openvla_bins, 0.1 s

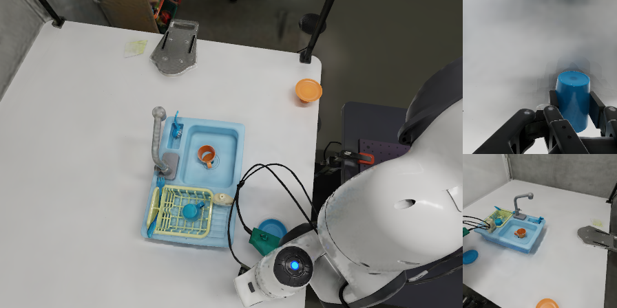R 77 388 719, -10 54 83, 92 36 -13, 36. Camera 829, 0 -32 -95

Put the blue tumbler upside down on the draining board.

128 128 128 128 128 128 0
